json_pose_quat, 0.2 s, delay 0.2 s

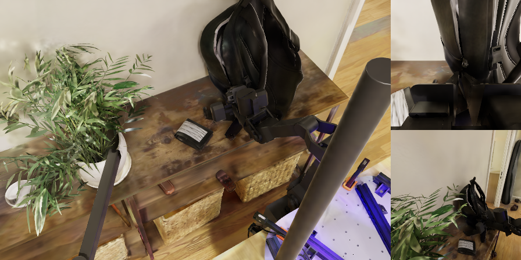R 417 -15 129, 91 -25 -34, -22 -97 12, 4. Camera -234 492 1060, 51 -28 -81, -49 -87 -1
{"arm": {"position": [0.417, -0.015, 0.129], "rotation": [0.111, 0.816, -0.056, 0.564], "gripper": 0.004}}

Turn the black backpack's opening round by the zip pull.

{"arm": {"position": [0.351, -0.015, 0.129], "rotation": [0.091, 0.826, -0.040, 0.555], "gripper": 0.000}}
